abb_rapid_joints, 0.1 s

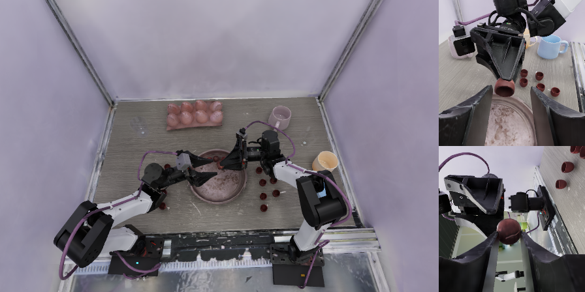R joints 20 102 52 34 -72 72, 283 -14 206, -6 100 -7, 4 -7 -100, 28. L joints -31 75 23 62 39 -7, 255 30 234, 35 -93 13, -94 -35 2, 49. Camera -105 -13 1002, 50 2 -86, 5 -100 0
T_ROB_R: MoveAbsJ [20.4,102.0,52.0,34.1,-72.0,72.4], vmax, fine, tool0;
T_ROB_R: g_MoveTo 28.3;
T_ROB_L: MoveAbsJ [-30.9,74.7,23.4,61.6,38.9,-7.4], vmax, fine, tool0;
T_ROB_L: g_MoveTo 49.1;

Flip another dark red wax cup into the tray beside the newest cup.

T_ROB_R: MoveAbsJ [17.5,103.8,71.7,-5.2,-70.7,37.5], vmax, fine, tool0;
T_ROB_R: g_MoveTo 23.1;
T_ROB_L: MoveAbsJ [-27.6,63.1,26.5,28.4,36.8,-1.8], vmax, fine, tool0;
T_ROB_L: g_MoveTo 48.7;
